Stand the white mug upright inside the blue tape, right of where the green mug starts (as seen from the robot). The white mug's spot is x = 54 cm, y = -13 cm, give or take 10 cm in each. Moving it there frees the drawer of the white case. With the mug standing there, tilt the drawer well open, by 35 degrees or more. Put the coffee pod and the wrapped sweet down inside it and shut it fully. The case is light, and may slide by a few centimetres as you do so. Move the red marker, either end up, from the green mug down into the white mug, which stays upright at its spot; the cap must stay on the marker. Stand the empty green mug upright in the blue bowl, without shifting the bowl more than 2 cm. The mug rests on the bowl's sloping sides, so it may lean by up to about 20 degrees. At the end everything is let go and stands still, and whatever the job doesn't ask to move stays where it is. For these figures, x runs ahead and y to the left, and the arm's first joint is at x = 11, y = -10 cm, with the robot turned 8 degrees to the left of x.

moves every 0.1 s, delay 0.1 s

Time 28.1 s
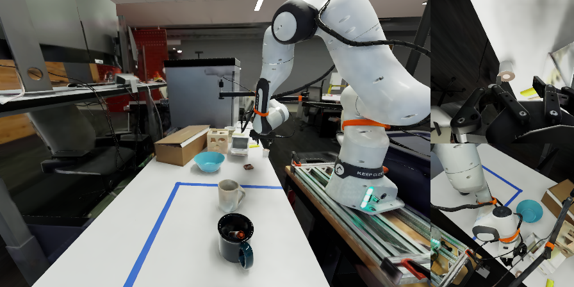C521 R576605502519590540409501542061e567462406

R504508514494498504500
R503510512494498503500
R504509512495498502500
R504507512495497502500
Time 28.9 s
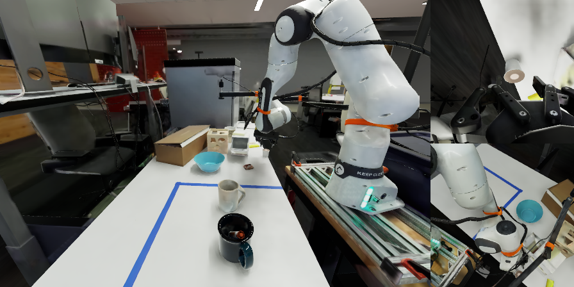C521 R581610506515593534410499543061e574463418

R503505508496498501500
R502504507496497500500
R500503506496497500500
R498502505497497499500
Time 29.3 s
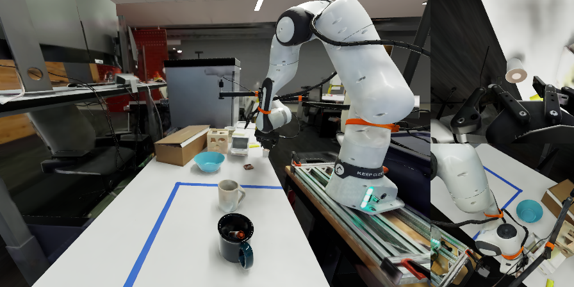C521 R582611507515593533410499543061e576463420

R497502504497497499500
R498502503497497499500
R498502503497497499500
R499502503497498499500
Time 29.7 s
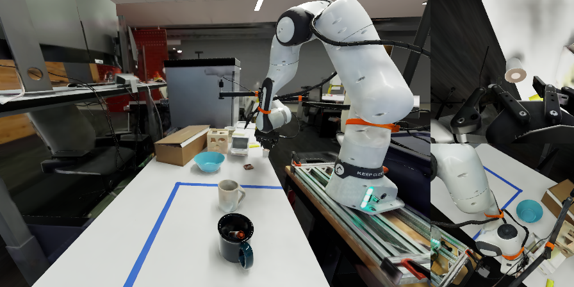C521 R582611508514593533409499542061e576463420

R500501503
hold
hold
hold
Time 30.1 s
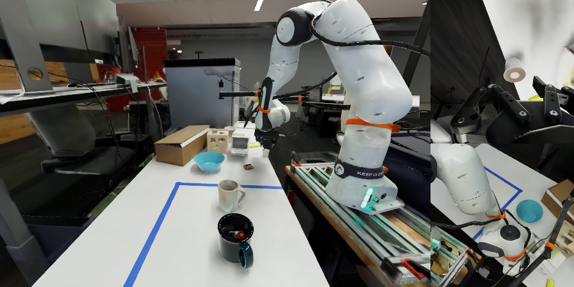C521 R582611509515594531409501541061e577463421

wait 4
R502508502
R503517505
R504524508
R505529512
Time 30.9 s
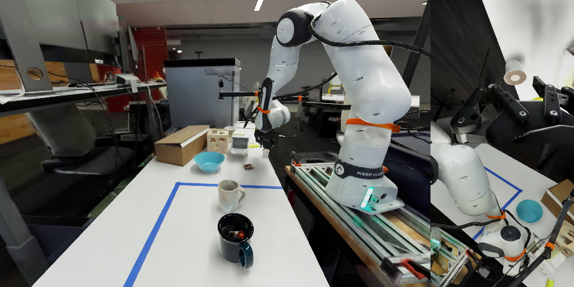C521 R582614508515595529409501541061e577465423

R505528514
R504526515503499500500
R502518513503499500500
R500511510503499501500
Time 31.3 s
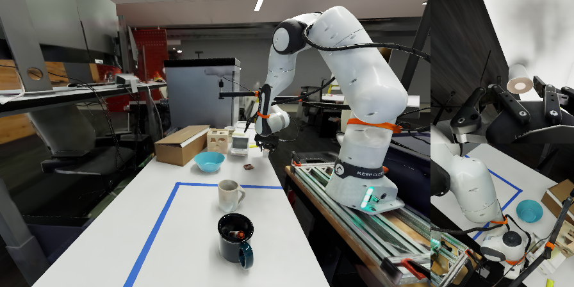C521 R584621510515595528409502542061e576470428

R498505508503499501460
R498502506503499501460
R499500506503499501460
R499500505503499501460
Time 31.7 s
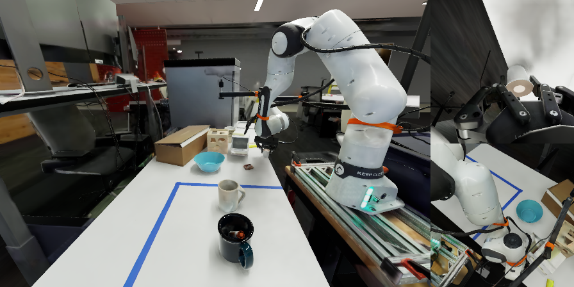C521 R583622511515595529409501542045e576471430

R500501503502500500460
R501502502501500500460
R500501501501500500460
hold
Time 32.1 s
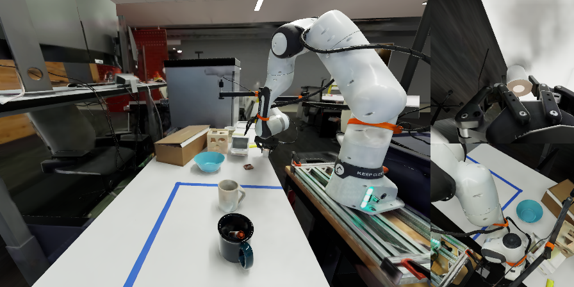C521 R583622512514594531409500541045e576472430

hold
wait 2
R496491495
R492482491500499500490
R483466484501497499490
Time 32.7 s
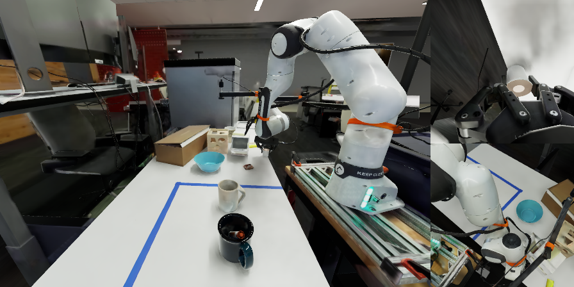C521 R583622512514594531409500541045e575471428

R477452478501497499490
R470440471500496500490
R466435464499497501490
R463435462498498502490
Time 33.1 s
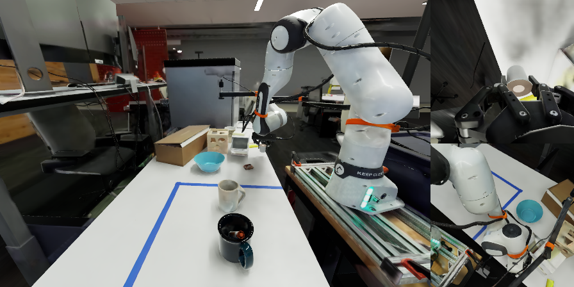C521 R574609511514592537406501534045e572465418

R461438461497499502490
R457445463497499502490
R454452467497499501490
R454464474497499501490
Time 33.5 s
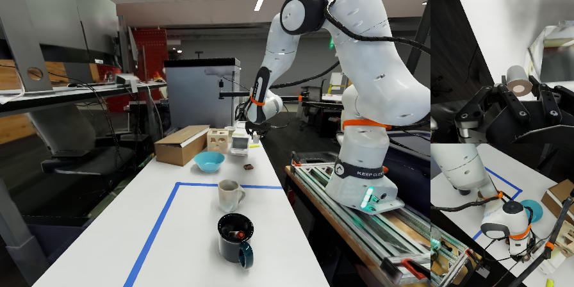C521 R560592505512591539404500529045e572457403

R458474481497499501490
R463481488
R477486494
R481491498498502500490
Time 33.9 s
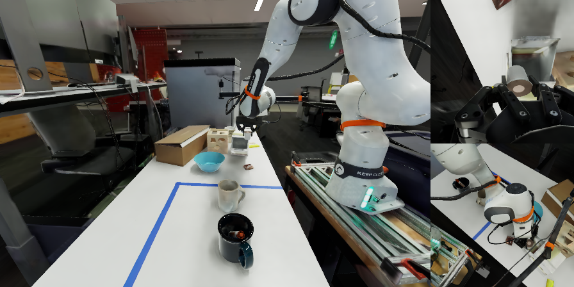C521 R547587501509592538403499526045e573454396

R484495500499501499490
R483498500
R483500500
R485501500
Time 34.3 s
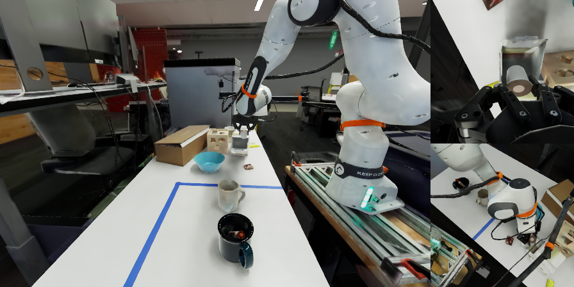C521 R542586502509592539403499524045e571455395

R488501500498502499490
R490501501498503500490
R491501501498503500490
R491500501498503500490
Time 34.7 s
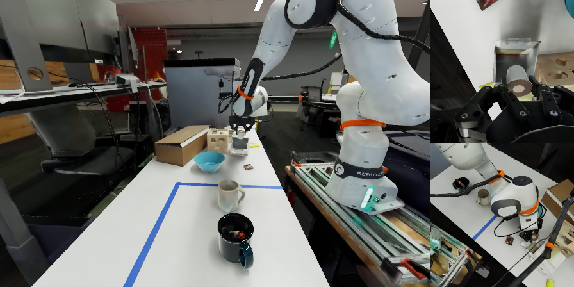C521 R538587502509591540403500522045e569456395

R491500500498503500490
R493499499498504500490
R496499498498504500490
R498499497498504501490
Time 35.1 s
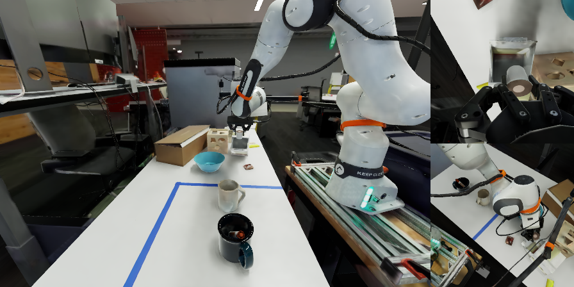C521 R537587503509591540402500522045e568457396

R499499497498504501490
R499499497497504501490
R499498497498504501490
R498498497498503501490
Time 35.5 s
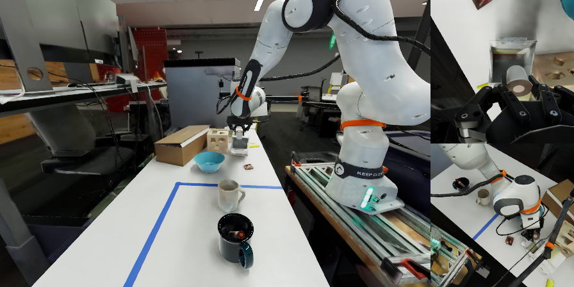C521 R537587503510591539403500524045e568457396

R498498497
R499498497
R500499497
R500499498
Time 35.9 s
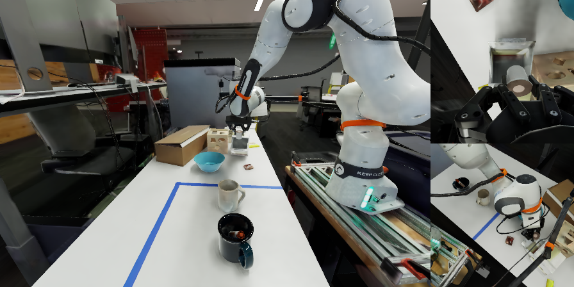C521 R536587503510592538403500525045e568457396

R500499498
R500498498
R500499498
hold
hold
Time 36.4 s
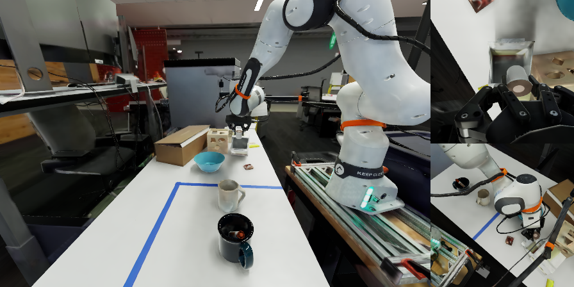C521 R536586503510592538403500526045e569457396

R502501499
R502501499
R502501499
R502501499
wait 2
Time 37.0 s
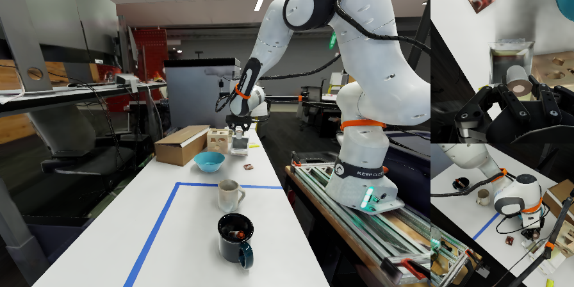C521 R536587502510592538403500526045e569457396

hold
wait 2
R500509504499498500490
R502519508498497500490
R503531514497497501490
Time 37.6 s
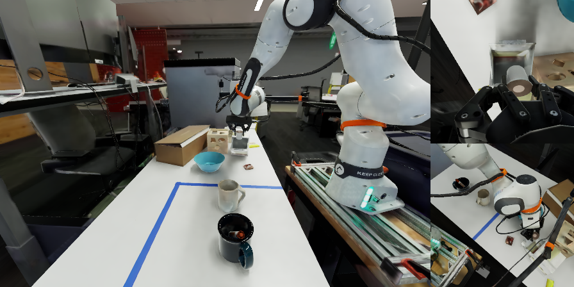C521 R537589501510593536403501525045e569458398

R503538522498496501490
R503542527499497500490
R503546528500497499490
R501547526
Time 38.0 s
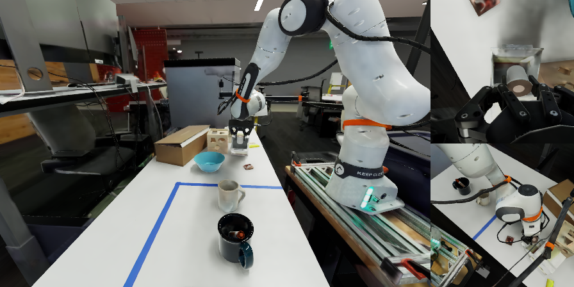C521 R539598505507595532402500522045e568461406

R499548524
R499542522
R499538520
R499528516
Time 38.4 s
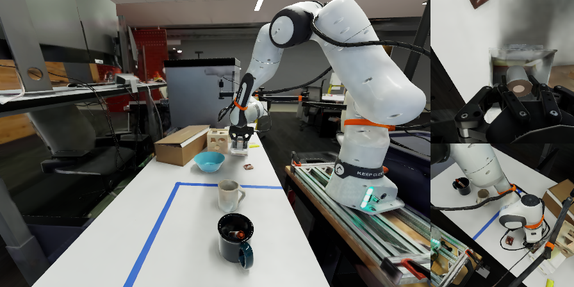C521 R539607509507595532402500521045e565467412

R499520513
R499514510502500499514
R499511508502500500510
R499511507501500500510
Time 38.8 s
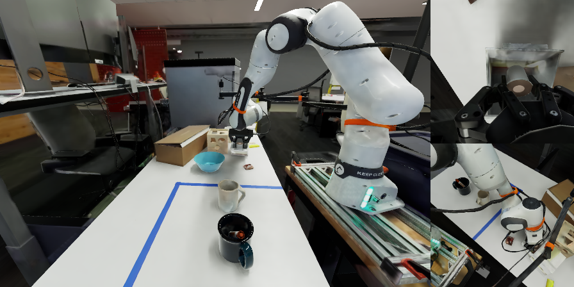C521 R539610510507594532402500521051e564470414

R500511506
R501509505
R501506504
R500502502
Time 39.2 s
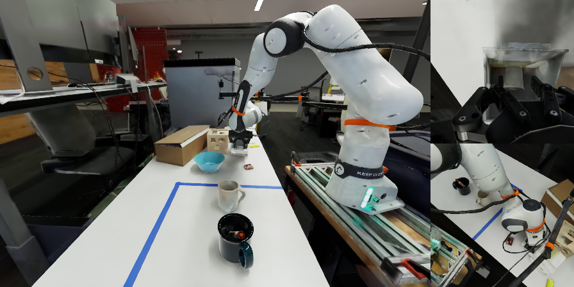C521 R539613512507594533402500521055e563472415

hold
R499497499
R500497498
R500498498
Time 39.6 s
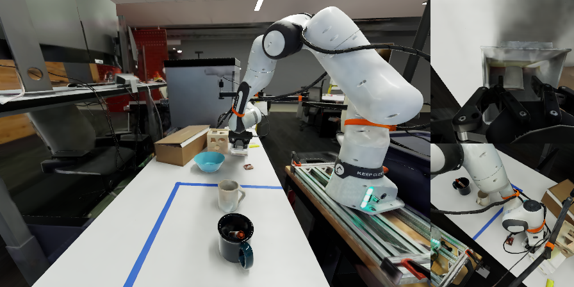C521 R539613512507594533402500520055e562472415

R500487493
R499475489
R498461484
R500451477
R505455462497497498506
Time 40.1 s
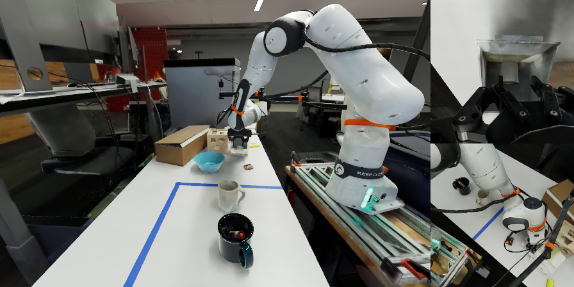C521 R536606513506593535402498520055e564469412

R509462449495493498506
R512474449494493498506
R518491446493491498508
R523504446492488498507
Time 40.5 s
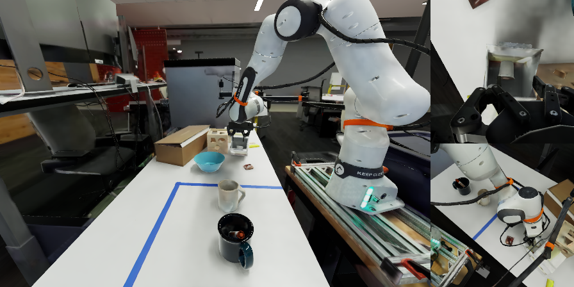C521 R536598503503594533401499513063e568461406

R526512446492486498505
R520510457494489499500
R518513460495488500500
R516516461495487501500
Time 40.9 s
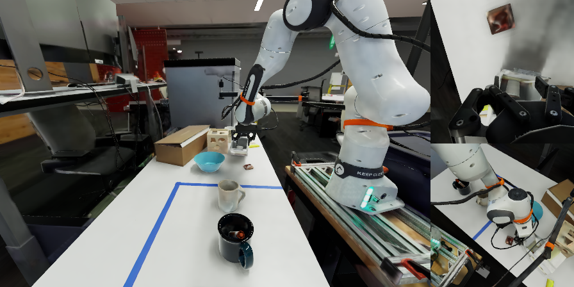C521 R541602491502596527400502501068e573457406

R517520459494486501500
R516516466495488501500
R513514471496490501500
R510512475496491501500
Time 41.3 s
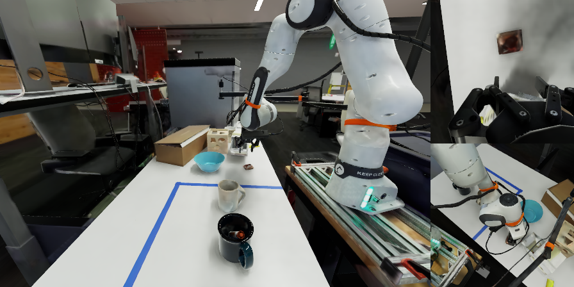C521 R545609482499597523401502488068e576457409

R508512477496492500500
R508511480497493500500
R508510483498494500500
R508509486498495500500
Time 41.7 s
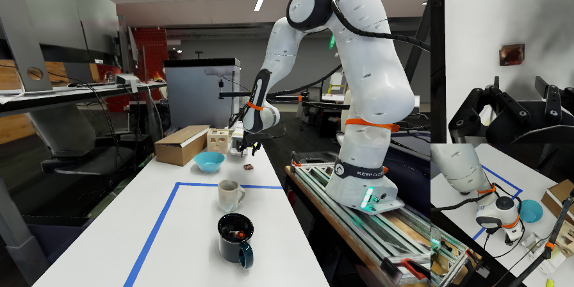C521 R545613477496598519402500480068e578457412

R508510487498496500500
R508510489499497499500
R508510489499497499500
R508511488499496499500
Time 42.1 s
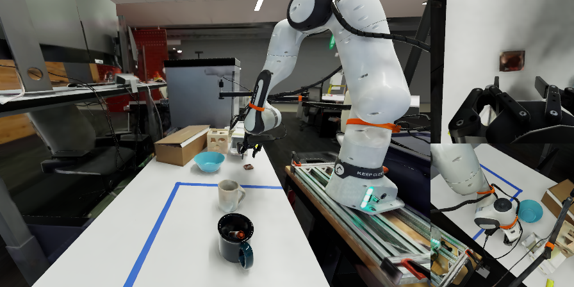C521 R546615475495598518403500476068e579458414

R507509490499497499500
R508507492
R507505494
R506504494
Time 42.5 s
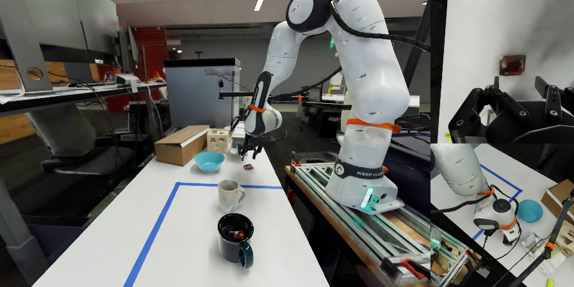C521 R546616474495598517403500474068e579458415

R506504494
R506504495
R506503496
R504502497
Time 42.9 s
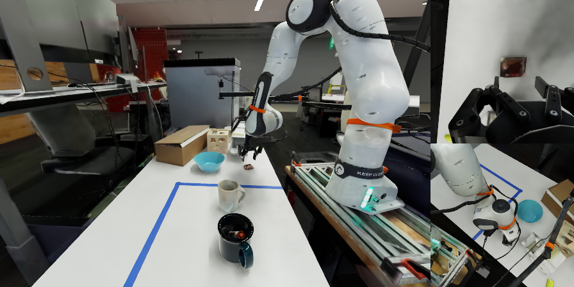C521 R547617473496598517404500473068e579458415

R502501499
hold
hold
hold
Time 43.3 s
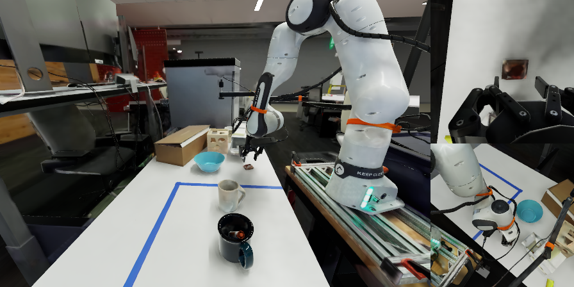C521 R548617472496599517404500473068e579458415

hold
hold
hold
R499507503500499500500
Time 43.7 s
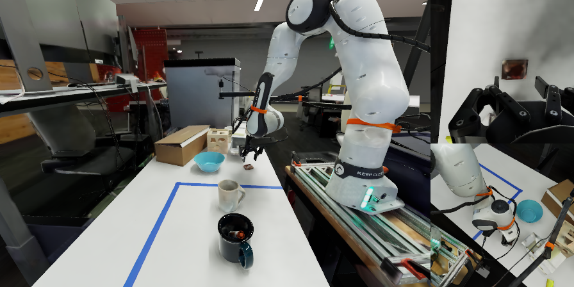C521 R548617472496599517403500474068e578459416

R497514506500498500500
R497521507
R495527508
R494525508
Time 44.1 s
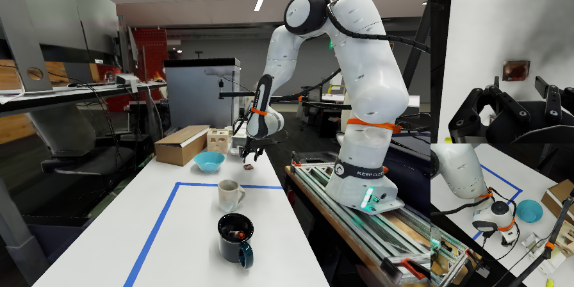C521 R548621473496598517404500473068e577461418

R494522507
R494518506
R494516506
R494511505
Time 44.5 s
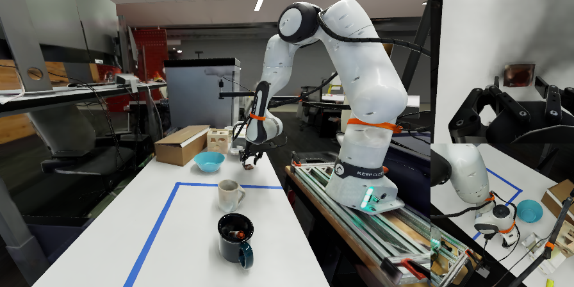C521 R548626474496598517404501473068e575465421

R494507504
R495504504500499501460
R495503503500499501460
R496502503500499500460
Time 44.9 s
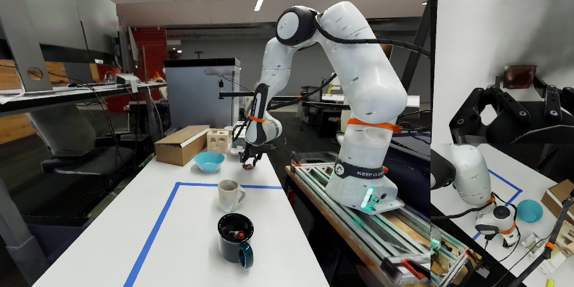C521 R547627474496598517404500473056e574467423

R496502502499499500460
R496503502499499500460
R498503501499499500460
R500503500
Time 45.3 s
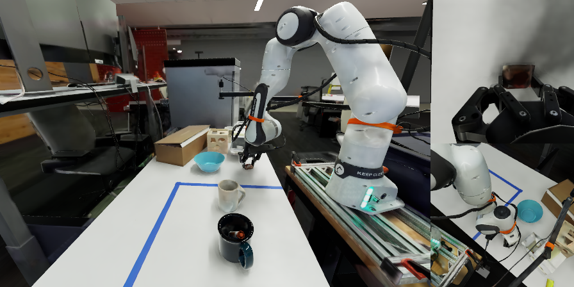C521 R546627475495598517404500473056e574467423

R501503499
R501503499
R501503499
R500493498501502499490
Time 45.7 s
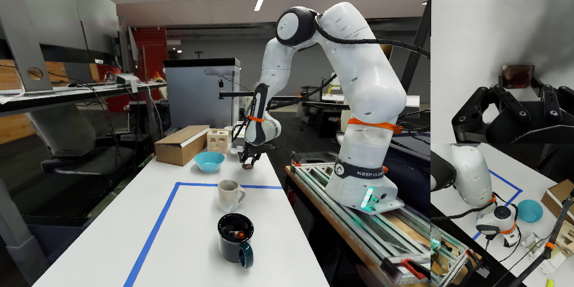C521 R546627475495598517404499473056e574467423

R499483498502505499490
R496467498504510499490
R493452498506515500490
R488438500507518501490
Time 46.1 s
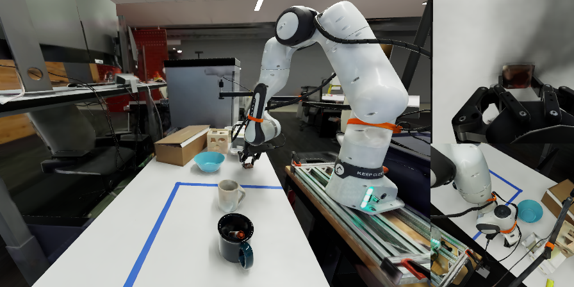C521 R546624477497598521403502477056e572465417

R486429500507520502490
R486429506507521502490
R487433512507522503490
R489446519506521503490
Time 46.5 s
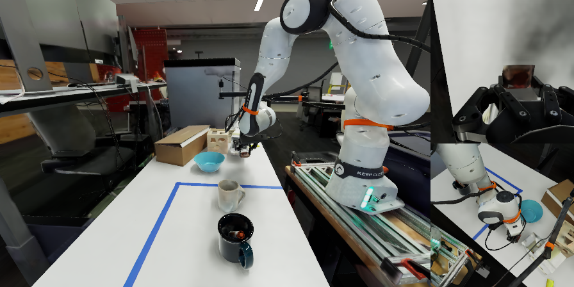C521 R541606483502595530400504494056e569459402

R490459524505518504490
R491469525504516503490
R495480518503512503490
R495486517503511502490
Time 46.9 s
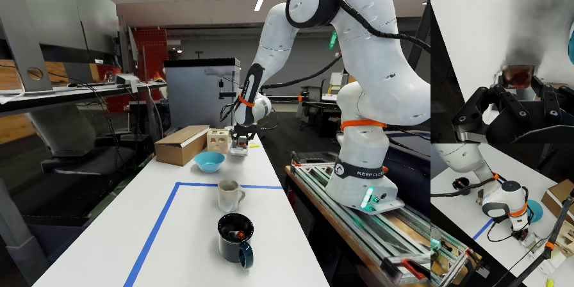C521 R539596491505594535400502507056e569457395

R494490514502510502490
R494491514502509501490
R493491513502508502490
R494491511502508502490
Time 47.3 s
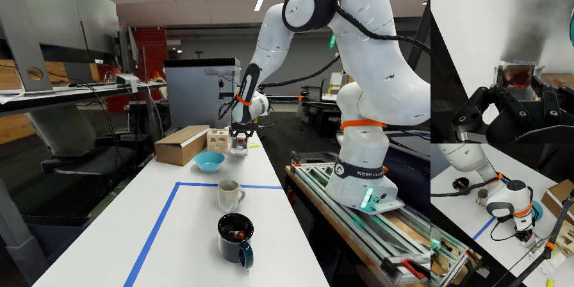C521 R538595496507593536401503512056e567458395

R494492509502508502490
R495492508502507502490
R495491507501507502490
R495491507501507502490
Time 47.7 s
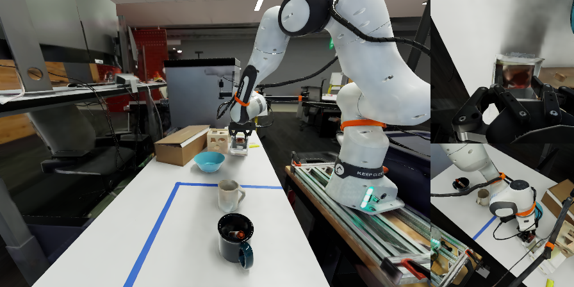C521 R538594499508592538401503515056e565460395

R495491504501506503490
R495492502501505503490
R496493499500505503490
R496493498500505503490
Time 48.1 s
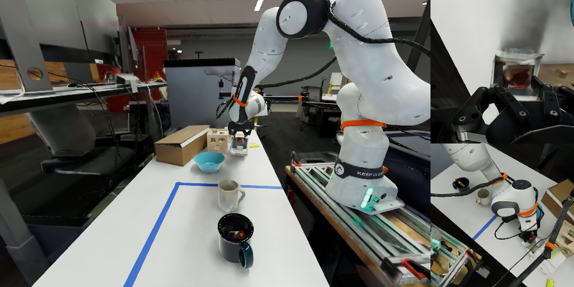C521 R537594500509592539401503517056e564461395

R496493498500504503490
R496493498500504503490
R497494497500503502490
R497495496
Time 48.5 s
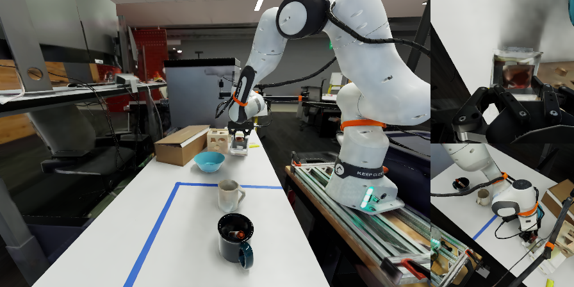C521 R537593501509592539402501519056e564461395

R498496496
R499498497
R500499498
R501499498
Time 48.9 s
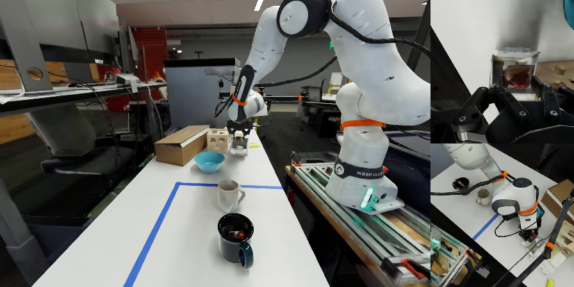C521 R536593500509592539402501521056e564461394

R501499498
R501499498
R501500498
R501500498
R502501498
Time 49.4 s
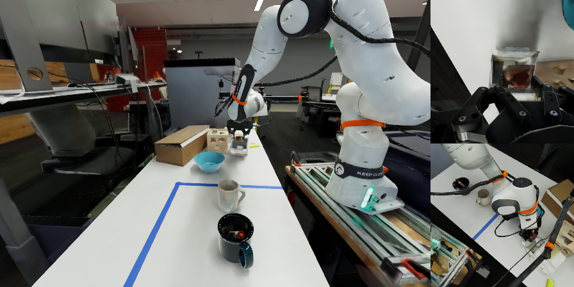C521 R536592500508592539402500521056e564460394

R502501499
hold
hold
hold
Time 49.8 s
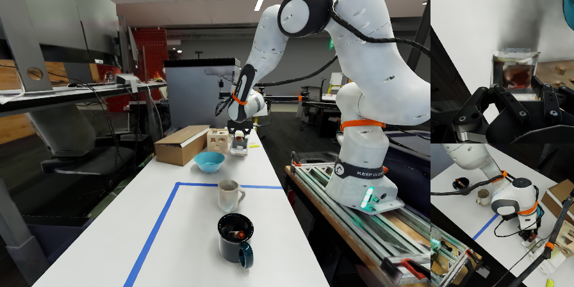C521 R536592500509592538402500521056e564460395

hold
R500508506498500501490
R500516511496501501490
R501526516495502501490
R500531521496501501490
R499535522
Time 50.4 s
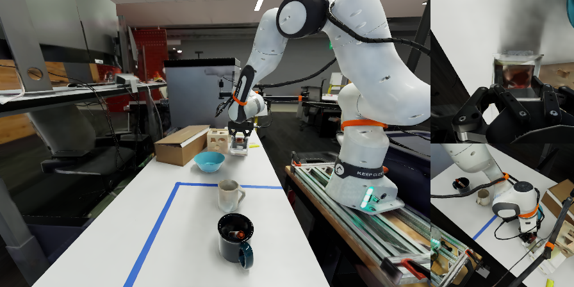C521 R538597501507594534403499523056e564462399

R499539522
R498537519
R497534518
R496526515
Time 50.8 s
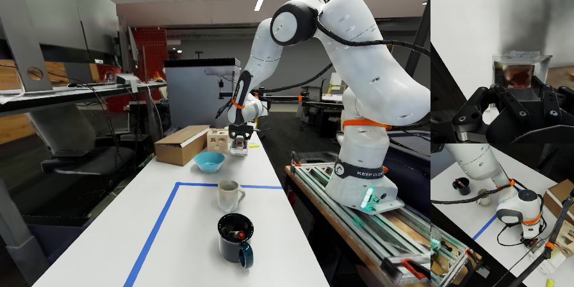C521 R538604504508595532403500523056e563465405

R496519513
R496514511502500500514
R497511510502500500510
R497510509502500500510
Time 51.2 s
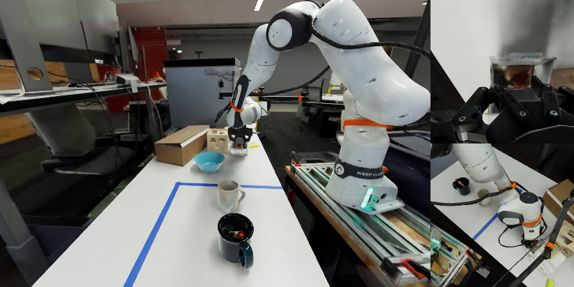C521 R538606505508594532403500523061e561468407

R498511508
R499510507
R500509505
R500505504
